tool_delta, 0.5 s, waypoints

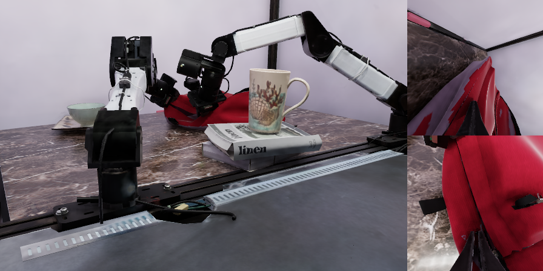R -8 224 1105, -21 81 55, 84 -14 52, 9. L -88 185 1268, 57 36 74, 49 -87 4, 0. Camera 269, 0 25 97, 100 1 0

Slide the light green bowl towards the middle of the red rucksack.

R504510475501506504496 L496497502500499500500
